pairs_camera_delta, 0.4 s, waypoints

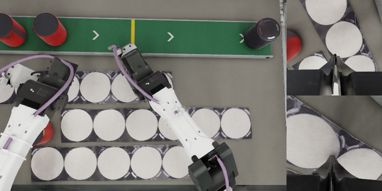R -13 -41 868, -21 -20 96, 86 -50 9, 0. L -278 -10 760, -52 -17 84, 44 -90 9, 5. Camera 878, 3 -10 -99

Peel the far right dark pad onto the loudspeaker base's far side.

R: position x=+3 y=+4 z=+14 rotation rx=-1.1 ry=+0.5 rz=-0.7 | L: position x=-46 y=+52 z=-40 rotation rx=+1.0 ry=-3.1 rz=-12.4 grip=-5
